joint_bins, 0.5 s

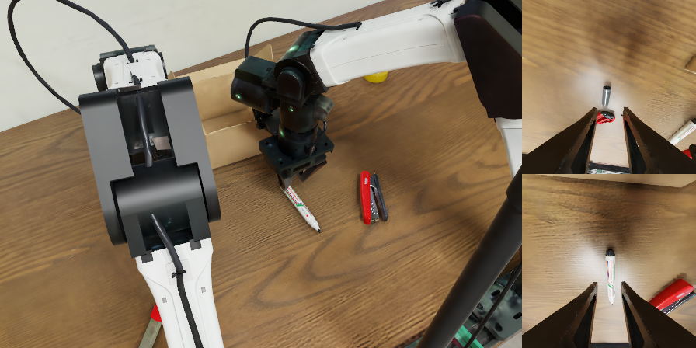R joints 31 118 86 -56 1 32, 339 -49 55, 3 0 -100, -3 -100 0, 32. L joints -14 125 101 -66 1 -24, 403 157 66, -4 1 -100, 20 -98 -2, 36. Camera -93 260 694, 56 -32 -76, -50 -87 0

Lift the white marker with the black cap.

128 133 122 139 128 128 85 128 128 128 128 128 128 97
